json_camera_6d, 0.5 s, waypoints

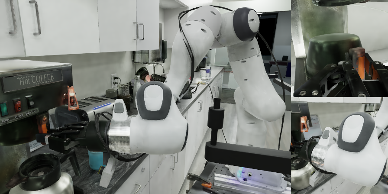R -248 95 494, -100 2 9, -8 23 -97, 27. Camera 492, 0 -97 -25
{"arm": {"position": [-0.248, 0.095, 0.494], "rotation": [0.035, 0.972, 0.231, -0.082, 0.233, -0.969], "gripper": 0.027}}

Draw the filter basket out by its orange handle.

{"arm": {"position": [-0.176, 0.107, 0.460], "rotation": [0.056, 0.966, 0.251, -0.084, 0.255, -0.963], "gripper": 0.000}}
